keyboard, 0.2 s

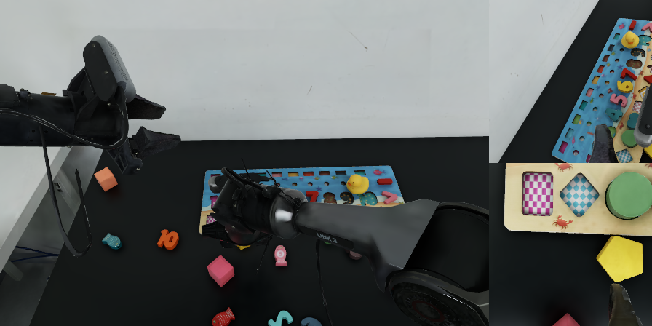R -26 584 350, 1 95 32, 100 -2 5, 32. L -128 316 366, 67 55 50, 44 25 -86, 49. Camera 642, -4 73 68, 100 5 0

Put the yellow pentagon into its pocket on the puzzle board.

R> a3 f1 s3 x1
